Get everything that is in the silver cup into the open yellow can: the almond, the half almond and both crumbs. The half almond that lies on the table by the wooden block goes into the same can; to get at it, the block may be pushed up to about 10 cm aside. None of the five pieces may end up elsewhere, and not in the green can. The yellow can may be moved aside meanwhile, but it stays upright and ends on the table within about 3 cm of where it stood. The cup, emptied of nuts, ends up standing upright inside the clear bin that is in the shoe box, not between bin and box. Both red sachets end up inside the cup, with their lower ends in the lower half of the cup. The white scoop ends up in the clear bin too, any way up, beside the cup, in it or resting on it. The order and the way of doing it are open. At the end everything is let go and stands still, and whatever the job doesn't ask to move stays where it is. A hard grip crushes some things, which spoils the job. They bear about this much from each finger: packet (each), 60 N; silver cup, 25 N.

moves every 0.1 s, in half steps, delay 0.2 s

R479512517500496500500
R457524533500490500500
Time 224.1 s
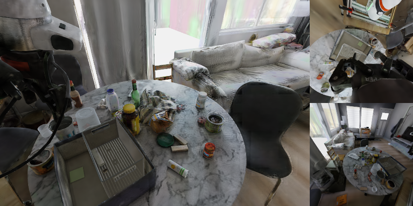C536 R436559322475597507413475542088e352479254

R451526540500488500500
R442532550502486499500
R436534555505486497500
R430536557505484497500
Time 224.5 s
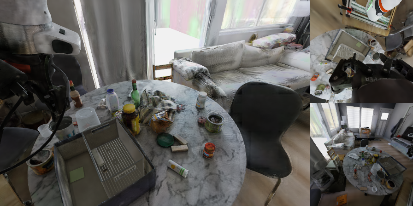C536 R430563326474596503411474537088e352479254

R442526544505488497500
R440526543506488495476
R439528547506486493476
R431532553505484491478
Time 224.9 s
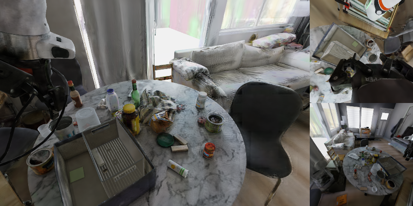C536 R422569333473596501408474529085e352479253

R442526544504488493488
R439528545505486491500
R439530547505484489500
R431536553506482487500
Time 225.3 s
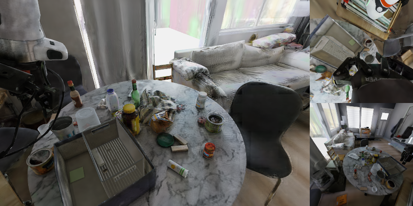C536 R413573339476597498405477520064e352479253

R442528542505486489500
R442530542505486489500
R441534545507484490500
R435538552507480490500
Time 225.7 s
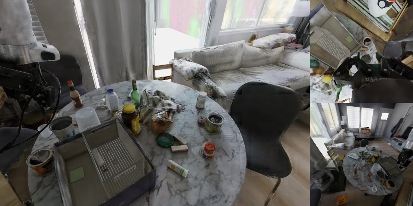C536 R405579346482598496402482510064e352479253

R447532541507486491500
R448536543505484491500
R447542547505484489500
R440548556505480489500
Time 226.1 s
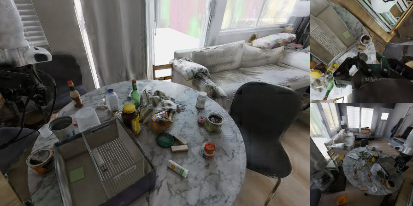C536 R397584352487599496401487500064e353479254

R451540546505486491500
R451544546504486493500
R451548548504484493500
R445556555507482491500
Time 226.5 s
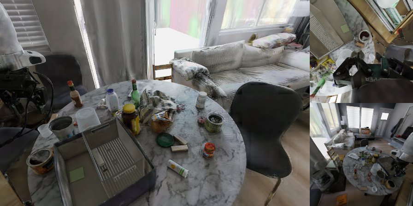C536 R389590359493600497401493490064e355477257

R454546545504486493500
R453550547504486495500
R453552549504486495500
R449560556506484495500
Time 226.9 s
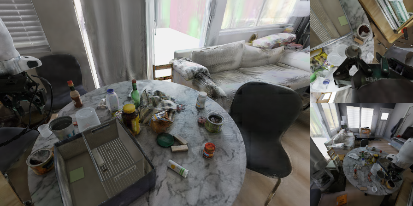C536 R382597365497600498402497480064e357476264

R458550544504488495500
R458554546503488497500
R457556550501488498500
R455558556501486498500
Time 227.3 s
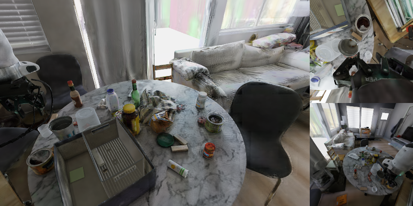C536 R375605371499600499404499472064e359475273

R462550552500490500500
R469546551500494500500
R476542547
R479536544
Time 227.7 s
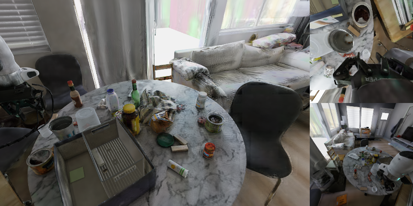C536 R369613376499600499406499466064e360475283

R480532540
R482526534
R485520531
R488516528
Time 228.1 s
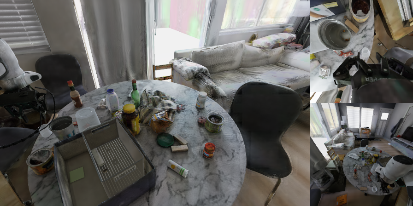C536 R366618379499600499406499466064e362476291

R490514528
R490514526
R488514526
R490512522
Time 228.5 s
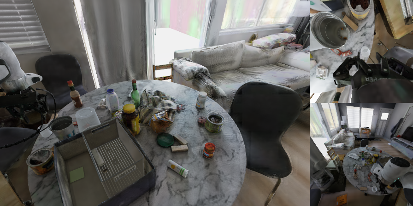C536 R365621381499600499406499466064e362476295

R492506521
R495502517
R497498516
R497498516
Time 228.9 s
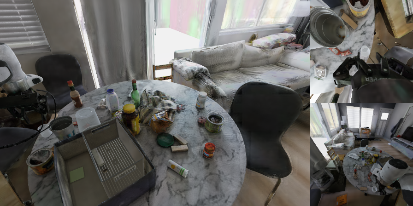C536 R364623382499600499406498466064e363477298

R497498516
R497498512
R498500508
hold
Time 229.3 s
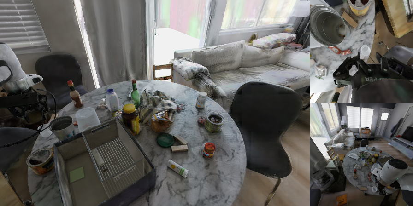C536 R364622384500600500406499466064e363477298

hold
hold
hold
hold
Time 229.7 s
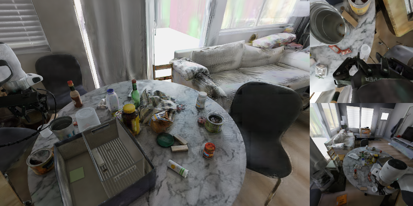C536 R364622384500600500406500466064e363477300

R499524502
R499544504
R499546502
R500552500
R502546501
R504540501
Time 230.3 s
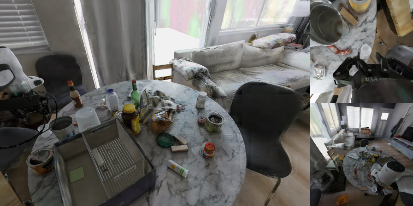C536 R363628385500600500406500466064e364479304

R506534502
R508526502
R510522503
R510518503
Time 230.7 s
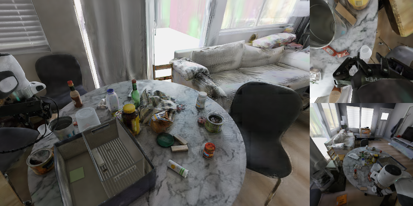C536 R362633384500600500406500466064e365481309

R508518502
R508520502
R508516500
R508512500
